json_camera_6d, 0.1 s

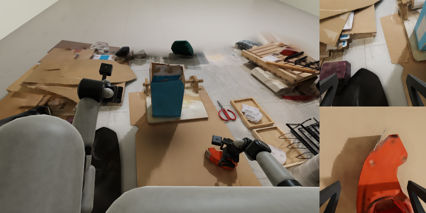R 313 253 801, -32 58 75, 36 -66 66, 89. L -226 -58 687, -12 -5 99, 98 14 13, 89. Base. Camera 821, 0 -70 -72
{"right": {"position": [0.313, 0.253, 0.801], "rotation": [-0.878, -0.479, -0.001, 0.357, -0.656, 0.665], "gripper": 0.089}, "left": {"position": [-0.226, -0.058, 0.687], "rotation": [0.149, -0.988, -0.035, 0.981, 0.143, 0.131], "gripper": 0.089}, "base": [0.000, 0.000, 0.000]}

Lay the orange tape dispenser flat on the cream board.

{"right": {"position": [0.312, 0.258, 0.811], "rotation": [-0.881, -0.474, -0.003, 0.352, -0.657, 0.667], "gripper": 0.089}, "left": {"position": [-0.226, -0.058, 0.687], "rotation": [0.148, -0.988, -0.034, 0.981, 0.143, 0.132], "gripper": 0.089}, "base": [0.000, 0.000, 0.000]}
